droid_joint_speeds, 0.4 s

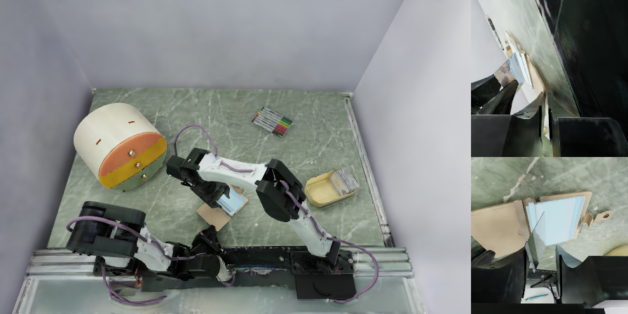R joints 63 131 109 -76 14 16, 199 16 49, 15 -22 -96, 71 -65 26, 33. L joints -98 93 16 27 -46 52, 105 44 11, 64 -55 -54, -39 37 -84, 4. Camera -180 10 948, 52 -4 -85, -1 -100 4

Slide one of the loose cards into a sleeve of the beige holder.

[0.06, 0.04, -0.03, 0.06, -0.01, 0.07, 0.62, 0.00, 0.00, 0.00, 0.00, 0.00, 0.00, 1.00]
